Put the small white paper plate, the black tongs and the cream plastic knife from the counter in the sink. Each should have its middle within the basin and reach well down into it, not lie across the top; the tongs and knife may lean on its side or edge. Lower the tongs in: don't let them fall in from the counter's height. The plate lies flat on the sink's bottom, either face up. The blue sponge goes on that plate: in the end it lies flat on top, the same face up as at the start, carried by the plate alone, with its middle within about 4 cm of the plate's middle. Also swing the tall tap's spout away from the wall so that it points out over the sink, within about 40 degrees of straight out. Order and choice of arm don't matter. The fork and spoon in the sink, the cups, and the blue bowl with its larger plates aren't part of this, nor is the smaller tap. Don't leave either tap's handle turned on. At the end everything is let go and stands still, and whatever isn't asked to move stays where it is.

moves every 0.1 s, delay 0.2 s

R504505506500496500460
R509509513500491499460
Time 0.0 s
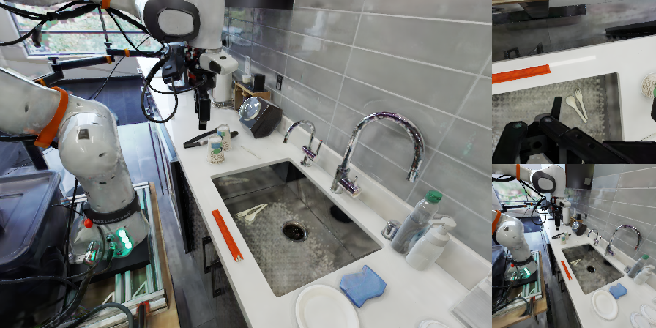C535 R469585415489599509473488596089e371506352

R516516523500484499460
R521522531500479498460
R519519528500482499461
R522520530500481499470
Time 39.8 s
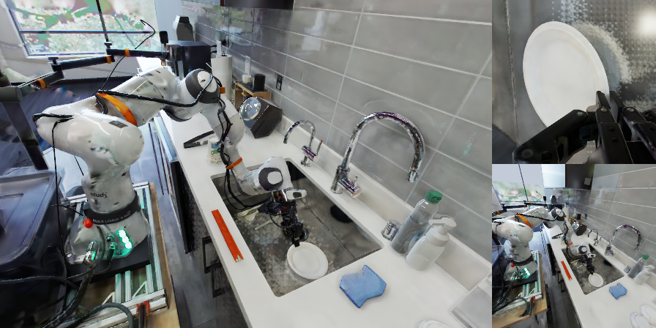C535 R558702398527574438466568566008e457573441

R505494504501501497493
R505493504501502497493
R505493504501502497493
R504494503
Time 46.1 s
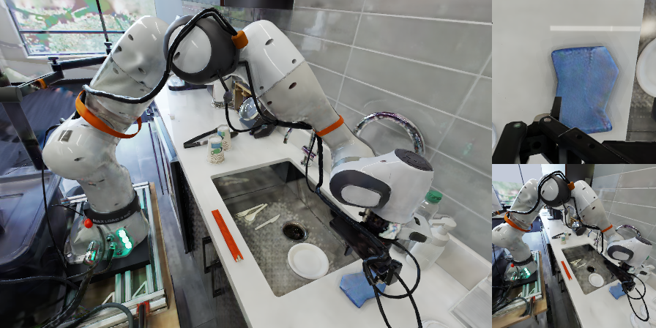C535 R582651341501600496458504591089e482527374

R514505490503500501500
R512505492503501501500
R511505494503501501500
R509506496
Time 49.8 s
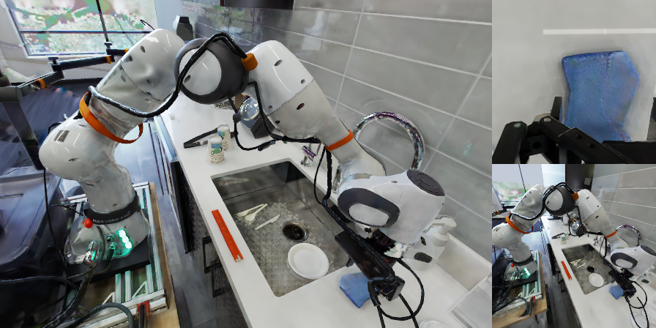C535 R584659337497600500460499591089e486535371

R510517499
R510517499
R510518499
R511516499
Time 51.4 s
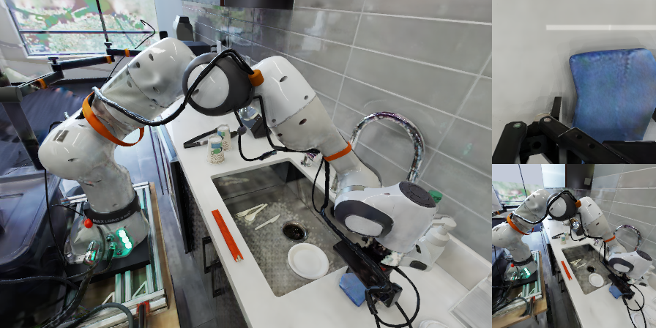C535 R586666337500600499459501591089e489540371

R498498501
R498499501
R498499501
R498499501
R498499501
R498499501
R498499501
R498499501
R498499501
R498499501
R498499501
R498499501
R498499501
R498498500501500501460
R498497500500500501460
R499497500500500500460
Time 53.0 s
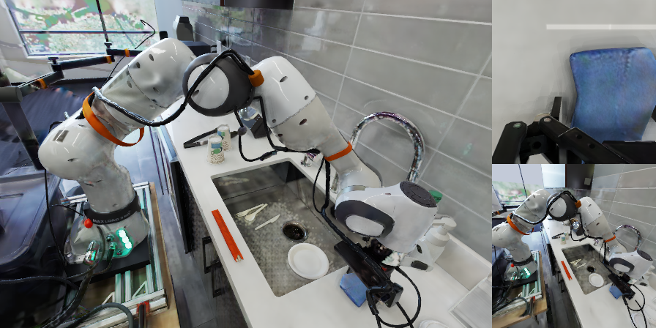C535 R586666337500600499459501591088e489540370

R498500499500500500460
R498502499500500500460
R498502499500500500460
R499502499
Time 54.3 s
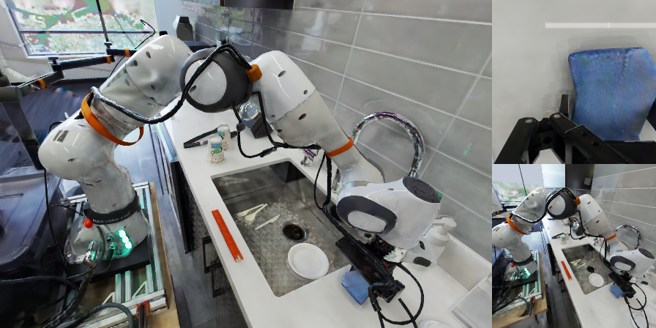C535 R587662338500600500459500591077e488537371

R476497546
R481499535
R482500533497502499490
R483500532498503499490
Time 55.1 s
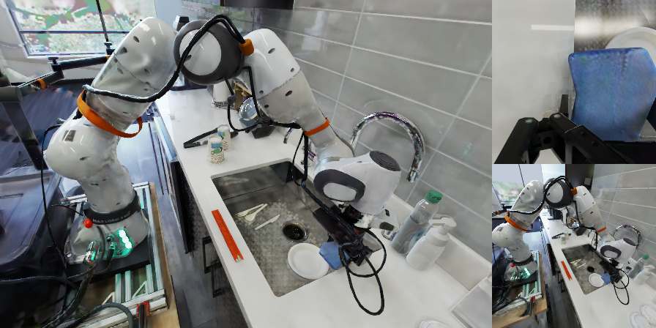C535 R576661362498600501456498590077e482528381

R485508538498503498490
R488506531498503498490
R490513528499502498490
R492520525499503498490
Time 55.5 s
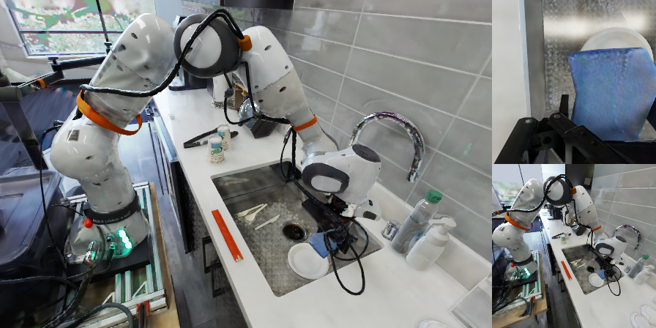C535 R571664372497600501456498590077e480526385

R492528525499503498490
R496525519498503498490
R501533512498503497490
R505540506498503497490e516526503
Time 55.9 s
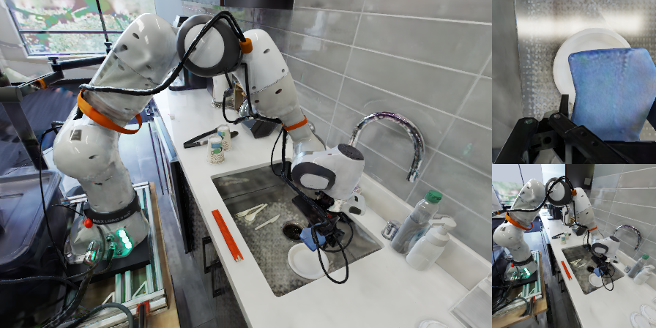C535 R566670381497600501456498590077e480527389

R506547503498503497490
R508541501499503498490
R511543499499503498490
R515542499499503498490
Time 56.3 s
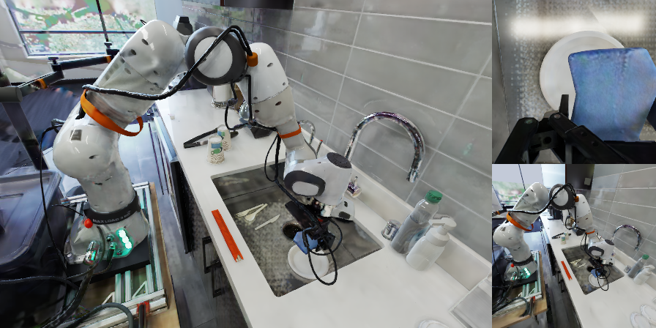C535 R563680384497600500456499590077e482532390

R517541500499503497490
R517539500499503497490
R516535501500502497490
R516530501500502497490
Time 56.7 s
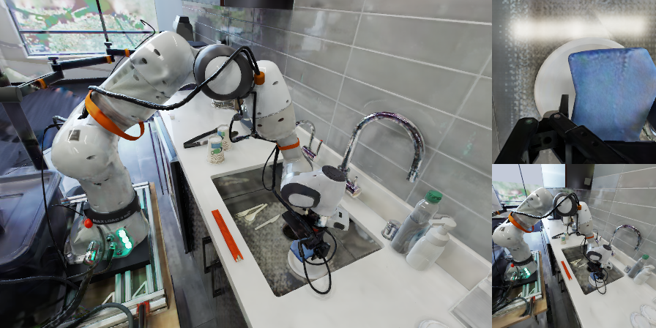C535 R563690383497600500457499590077e486539390

R516521501500502497490
R515517500500502497490
R515515501500502498490
R514515501500502498490
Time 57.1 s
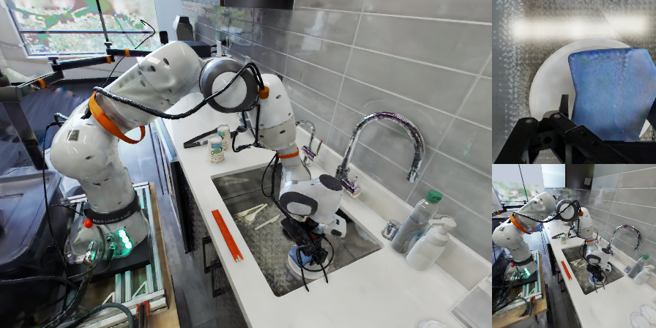C535 R563698383497600499457499590077e489545390

R513516501500502498490
R512516500500502498490
R512516500500502498490
R513514500500502497490
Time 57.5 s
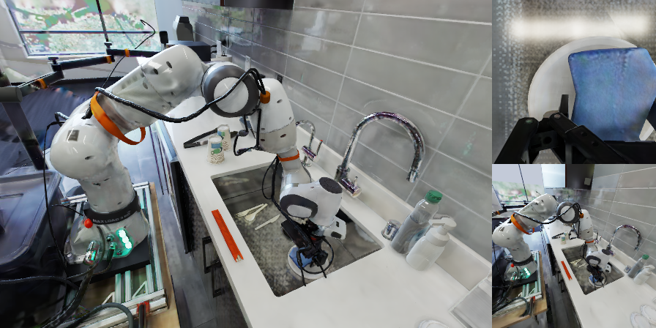C535 R563700383497600499457499590077e489547390

R513511501500502497490
R513509501500502497490
R512507501500502497490
R512506501500502498490
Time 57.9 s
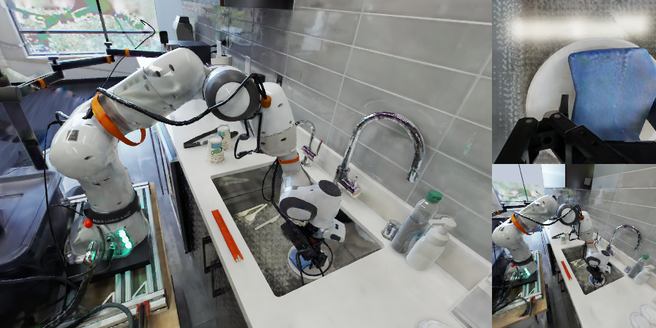C535 R563703383497600500457499590077e490549390

R511506500
R511506500
R509506500
R507505500
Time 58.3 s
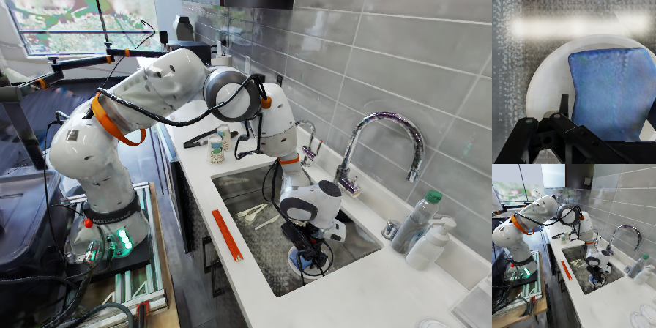C535 R564703383498600500457499590077e490550390

R504503500
R502501500
hold
hold
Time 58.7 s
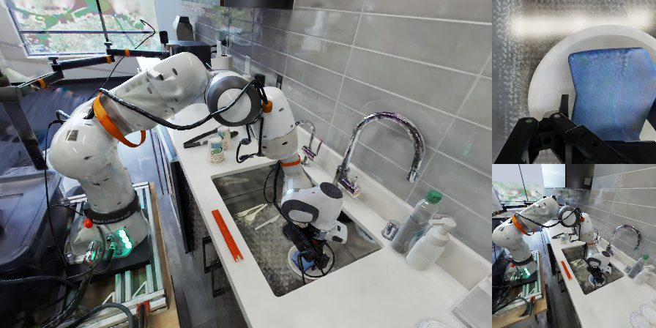C535 R566705383499600500459500591077e491552390

R499498500
R499498500
R499498500
R499498500
R499498500
R499498500
R498498500
R498498500
R498498500
R498498500
R498498500
R498498500
R498499500
R498499500
R497499500
R498500500
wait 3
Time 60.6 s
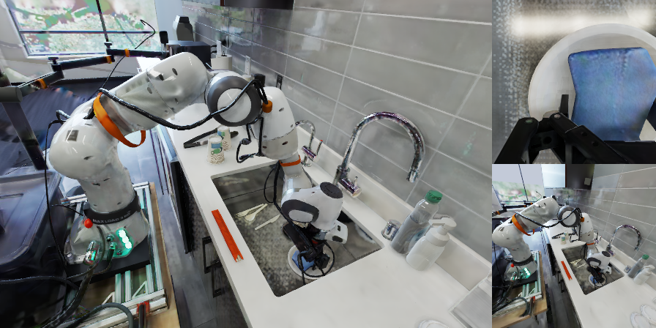C535 R567704384499600500459500591077e491552390

hold
R500500500500500500514
R500500500500500500513
R500500500500500500513
R500500500500500500507
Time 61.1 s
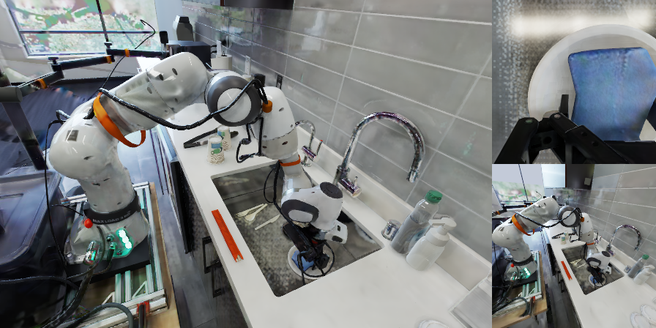C535 R566704384499600500459500591080e491552390

hold
hold
hold
hold
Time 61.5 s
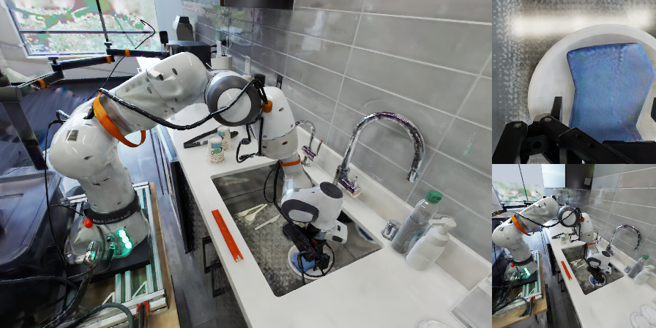C535 R566704384499600500459500591089e491552390

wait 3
R500485500
R500471500
R494455505500499500460
R487443510500498500460
R472438521501495502460
R460437530502494503463
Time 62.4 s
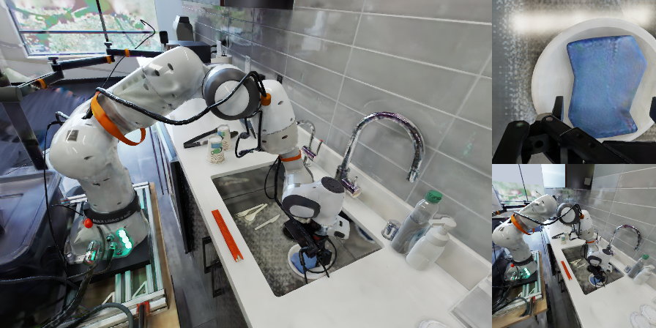C535 R568698385501600500459500591082e489546390

R452438536502492503472
R448438538503492503482
R447439538503491503491
R448439538504491502500
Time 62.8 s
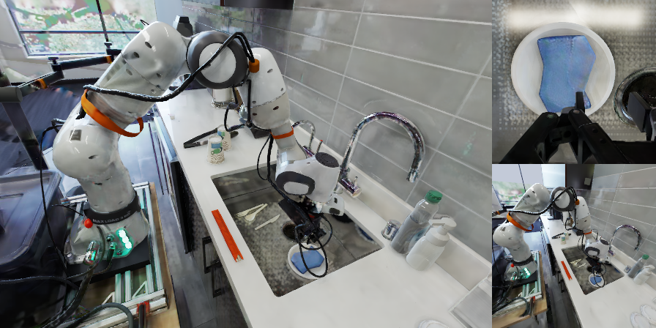C535 R560681394501600503454498589045e481530392

R449438537504491502500
R450438538504492502500
R451438538504492502500
R453438538504493502500
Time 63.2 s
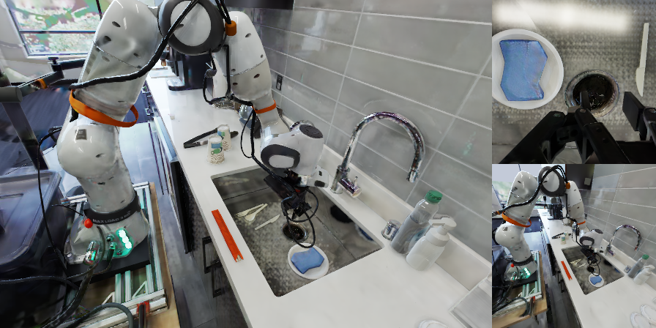C535 R546664407499600506446494584040e467515393

R453439539504493502500
R454440539504493502500
R453442541504493501500
R453444542504493501500
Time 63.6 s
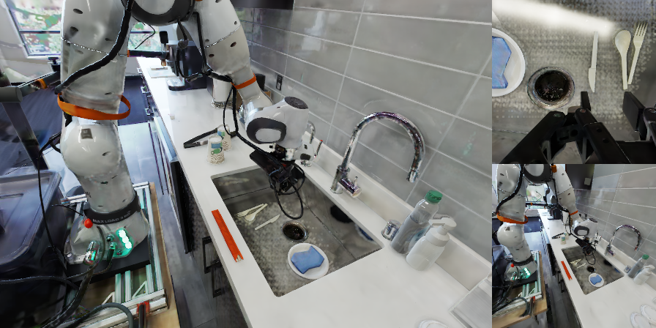C535 R533647420497599510439490578040e452503390

R456454539504493501500
R461463534503494501500
R466471530503495501500
R476480522502497501500
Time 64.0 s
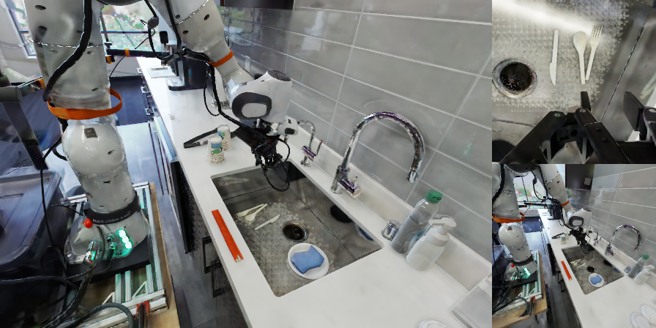C535 R519633433495599514432486572040e438496385

R476486523502497501500
R475490527502497501500
R471492533503496501500
R476493529503497501500
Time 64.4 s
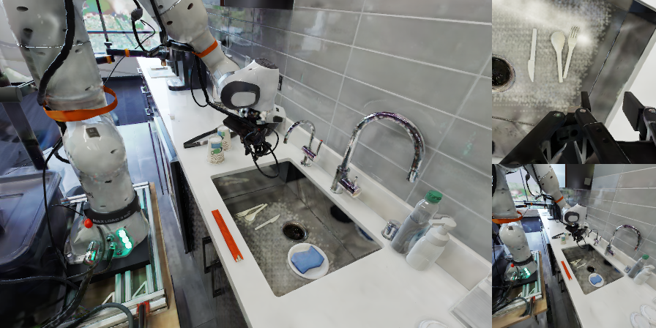C535 R509628440494599515428485568040e430493382

R476493532503498501500
R476493534504499501500
R474493539504499501500
R480494534504500500500
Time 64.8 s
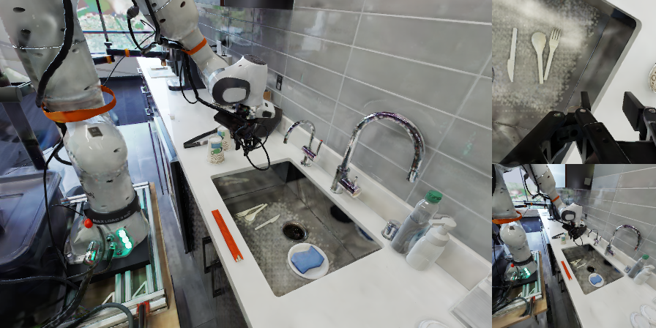C535 R500627448492598515425484564040e427493382

R480494535504500500500
R479494537504501500500
R476494541504501500500
R481494536503501500500
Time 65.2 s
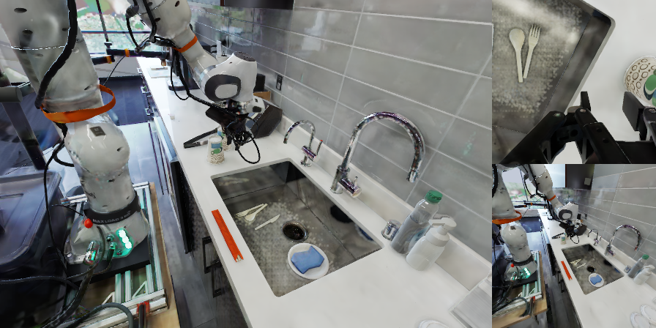C535 R491626457491598517423483561040e425493383

R480494537503501500500
R480494539503501500500
R478494543503501500500
R482495539503501500500
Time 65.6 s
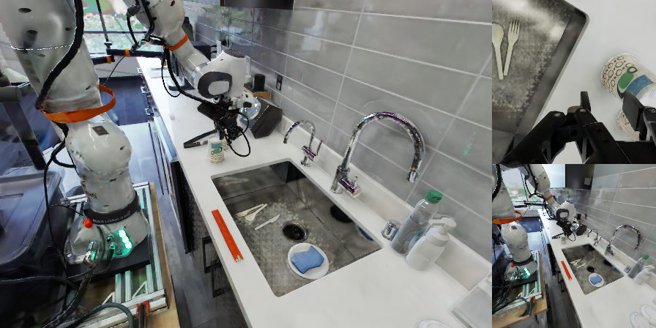C535 R483626465491598517422482560040e424493384

R482495541503501501500
R482495544503501501500
R480495549503501501500
R484497545503501501500
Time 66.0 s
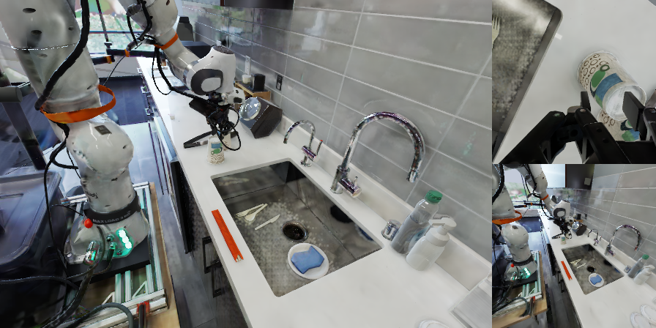C535 R475625473491598518421482559040e422493385

R483498546503501501500
R482499547503501501500
R479499551
R484499545
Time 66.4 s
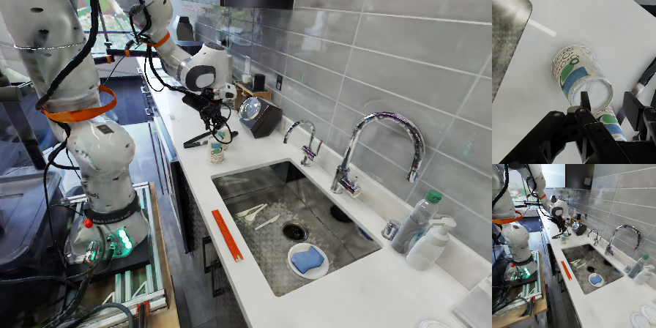C535 R467624482491598519421482558040e422493387

R483500546502500501500
R483500547
R479499551
R483500546501500502500
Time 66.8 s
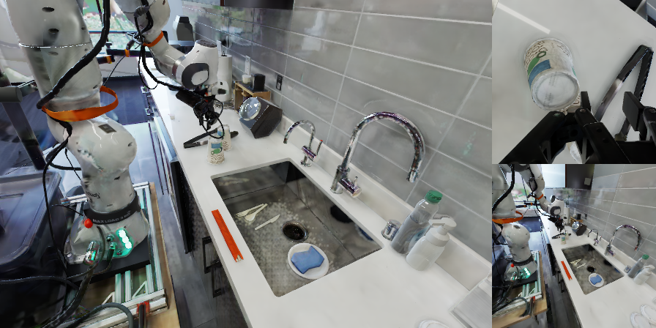C535 R459623491491598520420481557040e422494391

R482500547
R481500548502500502500
R478500551
R482500545
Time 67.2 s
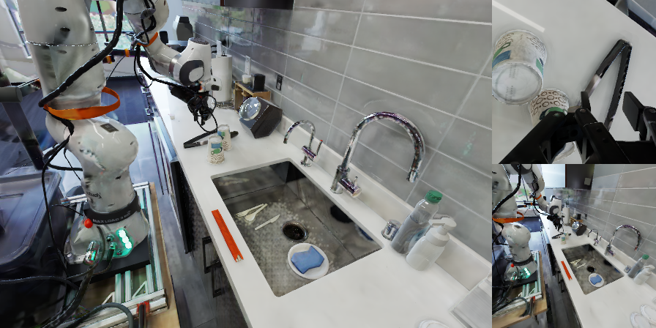C535 R451623501491597521419480556040e423495395

R481501547502500501500
R480501549
R477501553
R481502547501500502500
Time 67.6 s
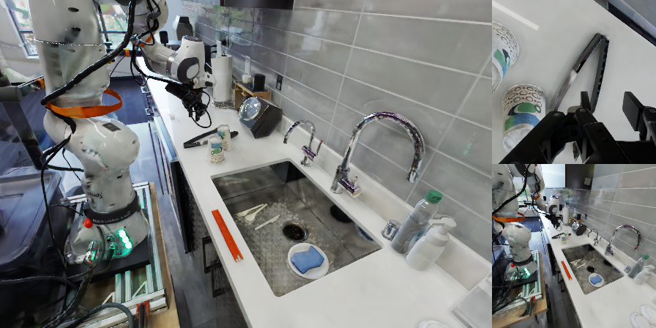C535 R444622510490597521419480555040e424497400

R488514546500500501500
R496526545498501499500
R501530542498501498500
R509538538497502497500
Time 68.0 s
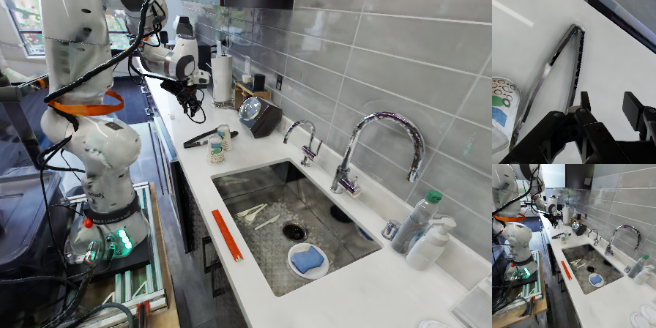C535 R437623519491597522418480553040e425499406

R515542534497503497500
R518542530496503496500
R516532526497503497500
R514528524498503497500
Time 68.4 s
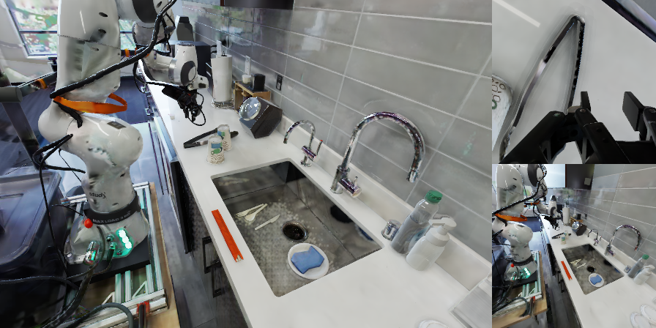C535 R437632525494598518417485554040e428505415

R513524521498503498500
R513522519499502497500
R512521518499502497500
R511519517499502498500
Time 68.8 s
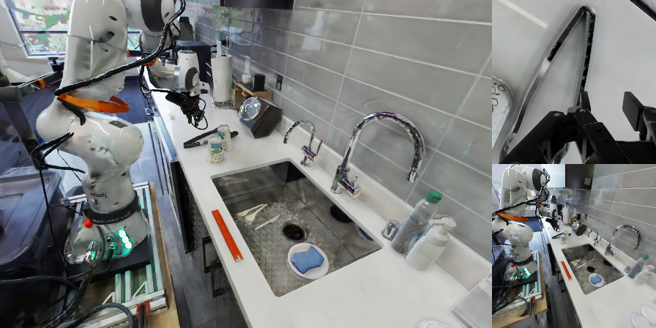C535 R439640528497599515417489555040e430510421

R510517517499502498500
R511515516499502498500
R511515516499502498500
R511515515499503498500
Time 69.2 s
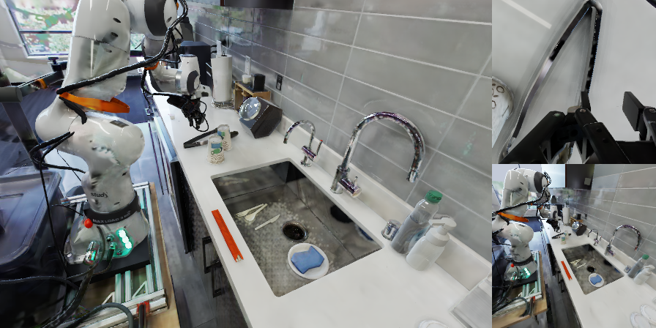C535 R440644529499599513417491556040e430512424

R510514514499502498500
R509511513
R508508512
R508506512
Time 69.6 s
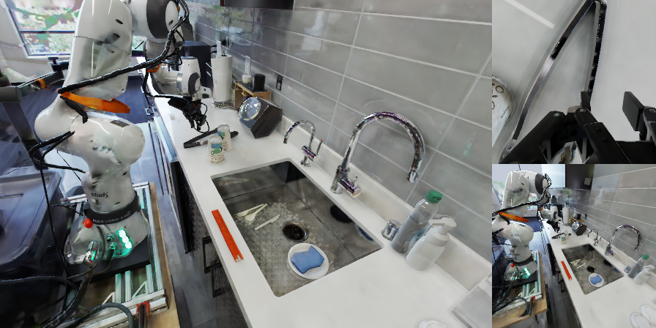C535 R441647530500599513418493556040e430514426

R507506511
R506505510
R504505507
R502503503
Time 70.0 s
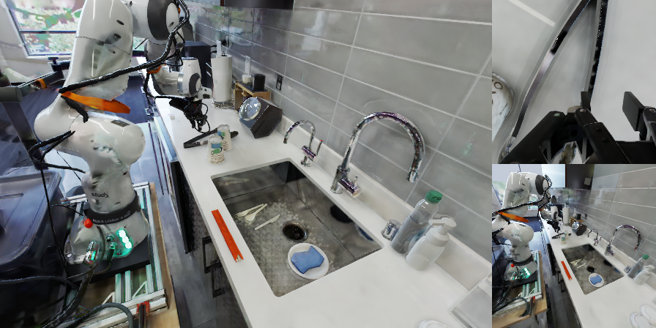C535 R443648532501599513418493557040e430515428

hold
R500499498
R499498497
R499498498
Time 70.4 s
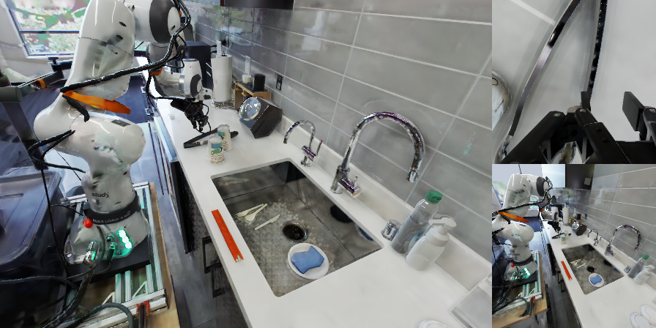C535 R443649533501599513418493557040e430517430

R499498498
R500498498
R500498498
R500498498
R500498498
R500498498
R500498498
R500498498
R500499498
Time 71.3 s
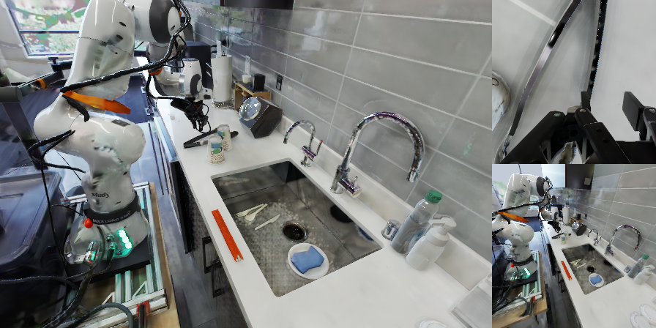C535 R443649533501599512418494557040e430517429

R500500498
R499500498
R499501498
R500500498
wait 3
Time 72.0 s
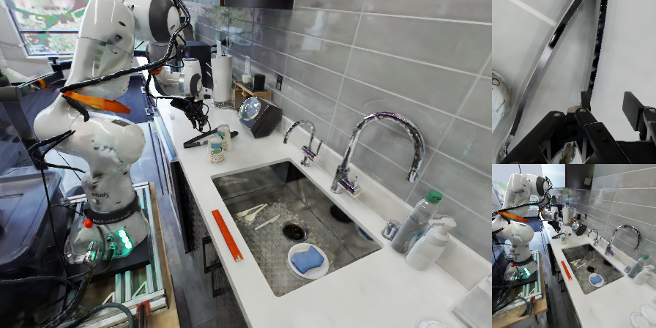C535 R443649533501599512418494557040e430517429

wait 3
R504507501499505499500
R508514502497510498500
R510520504495512497500
R509525507495511496500
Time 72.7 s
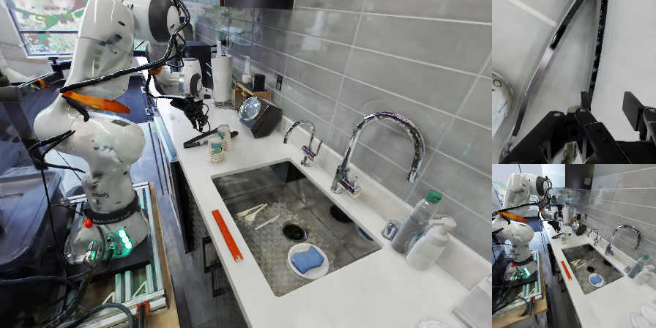C535 R444649532502599512420494559040e430517429

R506522511496508497500
R505521514498505498500
R505520514499503498500
R505518514
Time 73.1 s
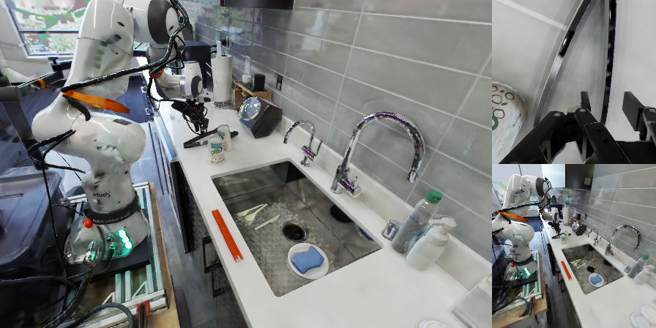C535 R446653531505600507426499567040e428519431

R504515513
R503514513
R502515514
R502516514
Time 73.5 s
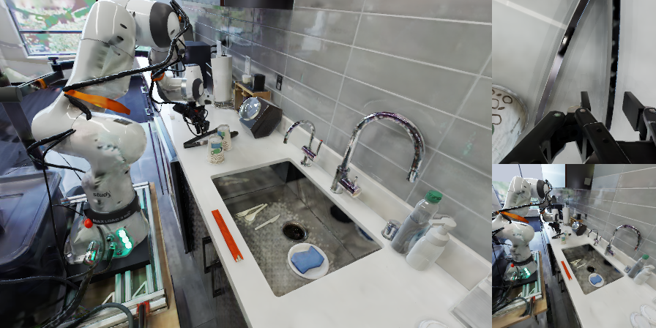C535 R448656532506600506428500569040e429521434

R503517514
R502515513
R502512513
R501510513
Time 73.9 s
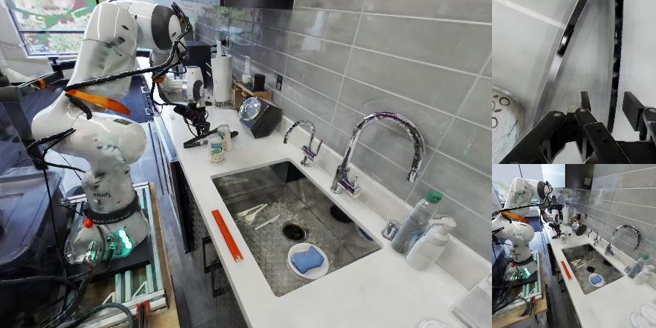C535 R448658532506600506428500569040e429523435

R501508513
R501507512
R500507511501499499460
R500507510501499500460
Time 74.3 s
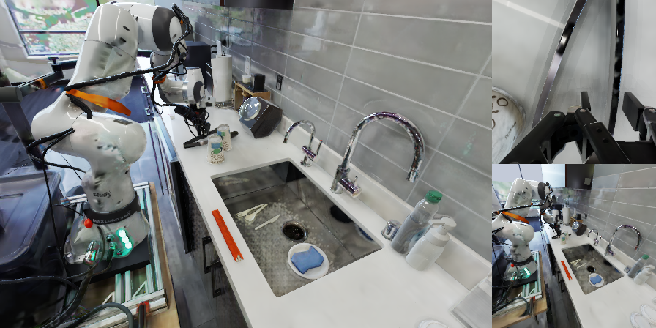C535 R448659533506600506428500569040e429524436

R500506507500500500463
R501504505500500500473
R501501502500500500482
R500499500500500500491
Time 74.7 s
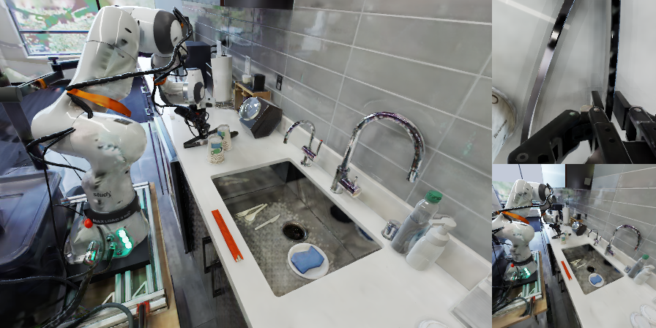C535 R448661535506600506427500569014e429526437

R500499498500500500494
R500499498500500500494
R500499498500500500494
R500499498
R500499498
R500499498
R500499498
R500499498
R499499498
R499499498
R499499498
R499499498
R499499498
R499499498
R499499498
R499499498
hold
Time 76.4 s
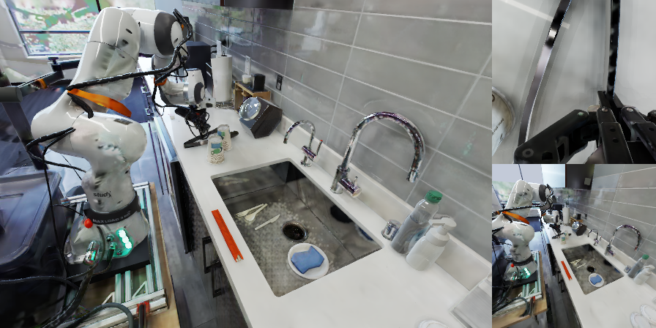C535 R449661536507600506427500569007e429527438

hold
hold
hold
hold
